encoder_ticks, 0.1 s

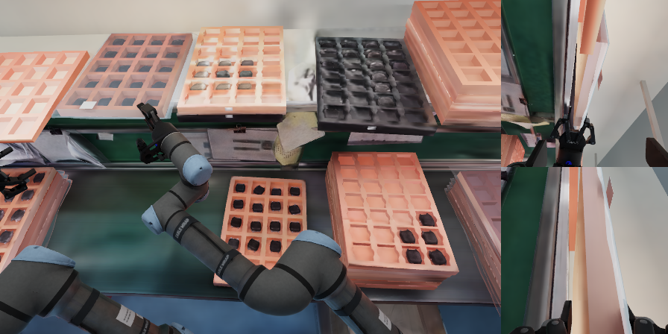R joints -36 -149 -29 3 79 -93, 740 406 521, 73 68 8, -8 -3 100, 46. L joints -20 -138 -21 -213 24 93, 543 698 516, 72 -69 8, 2 14 99, 88. Camera -4 1 1138, 64 7 -76, 5 -100 -5
1643,357,1714,2080,2943,988,46,1825,480,1814,-372,2326,3108,88

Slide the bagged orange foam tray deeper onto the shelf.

1640,345,1738,2071,2946,988,5,1825,480,1814,-372,2326,3108,88
